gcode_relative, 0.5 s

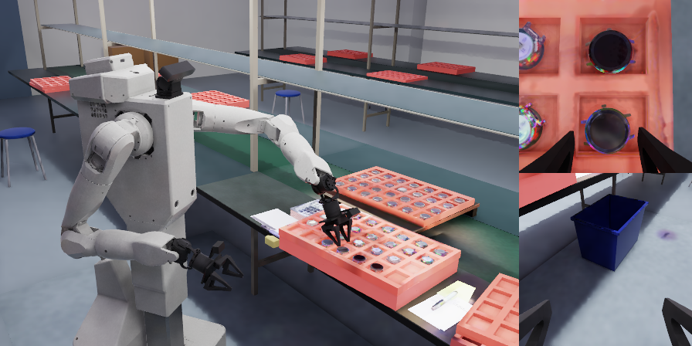R 453 -242 49, 95 1 -33, 1 -100 0, 89. L 739 42 114, 43 -21 -88, -44 -90 0, 50. Base. Camera 1085 -1549 952, -36 87 -34, 92 38 0

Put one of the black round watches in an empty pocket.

T2 G91 G1 X1.5 Y-1.4 Z-4.6 A-0.2 B0.1 C-0.1 S49.9
